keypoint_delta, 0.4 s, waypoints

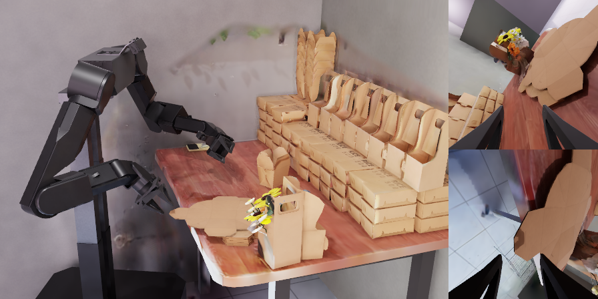R -196 787 1590, 69 73 -1, 73 -69 -4, 44. L 6 694 1826, 26 13 -96, -56 83 -4, 44. Camera 835, 0 34 94, 100 0 0

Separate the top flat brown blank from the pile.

R507510500503500498506491496 L500500500503496500498503500
